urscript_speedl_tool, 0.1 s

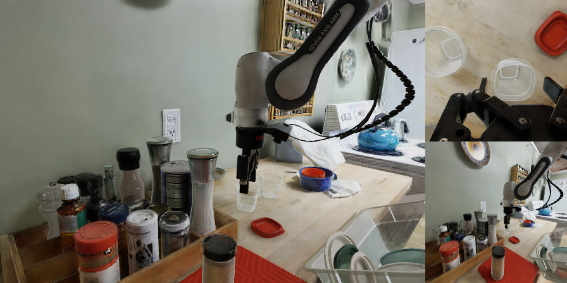R 99 262 635, 0 100 -1, -36 -1 -93, 88. Camera 325, 0 21 98, 100 -1 0

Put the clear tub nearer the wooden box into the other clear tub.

speedl(in_tool([0.000, 0.000, 0.000, 0.00, 0.00, 0.00]), a=5)
rq_move(0)
